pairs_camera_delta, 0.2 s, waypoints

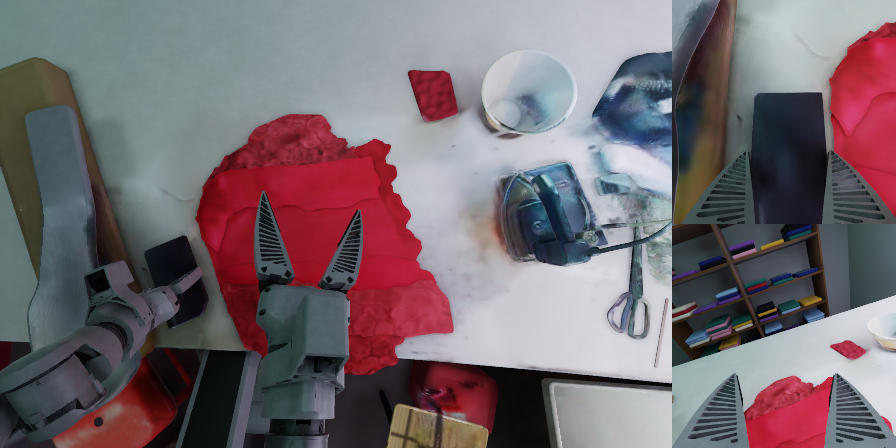R -33 -19 405, 1 -85 52, 95 17 25, 119. L -354 127 657, -12 -15 98, 92 -39 5, 96. Camera 711, -1 -13 -99

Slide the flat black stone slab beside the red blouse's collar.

R: grip=-1 | L: position x=-2 y=+2 z=+24 rotation rx=+0.3 ry=+0.3 rz=+0.1 grip=-41
